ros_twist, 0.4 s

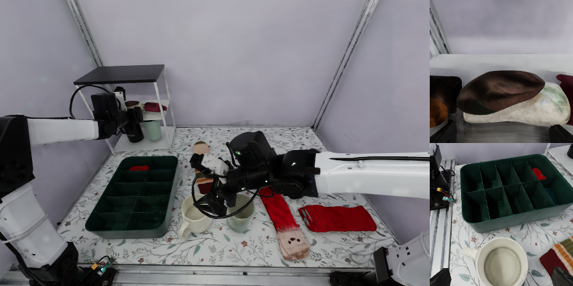R 177 48 191, 16 81 -56, 98 -19 -1, 94. L 554 398 219, 95 10 -29, 10 -99 -1, 86. Camera -90 7 580, 77 2 -64, 2 -100 -1

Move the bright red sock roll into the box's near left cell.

right_twist: {linear: {x: 0.000, y: 0.000, z: 0.000}, angular: {x: 0.00, y: 0.00, z: 0.00}}
right_gripper: {position: 0.095}
left_twist: {linear: {x: -0.210, y: -0.027, z: -0.030}, angular: {x: 0.40, y: 0.47, z: -0.24}}
left_gripper: {position: 0.081}
